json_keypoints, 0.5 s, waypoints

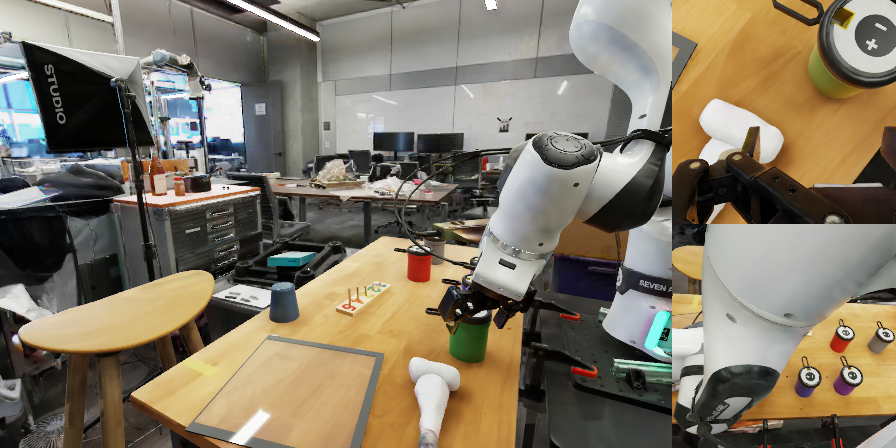R 299 242 109, 26 -33 -91, -78 -62 1, 82. Camera 251 832 426, 46 -86 -23, -88 -48 -1
{"arm": {"points": [267.8, 282.1, 217.8, 338.5, 274.0, 108.5, 258.6, 210.3, 109.3]}}

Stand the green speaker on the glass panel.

{"arm": {"points": [201.8, 235.3, 208.0, 301.2, 226.0, 123.9, 240.5, 143.1, 124.0]}}
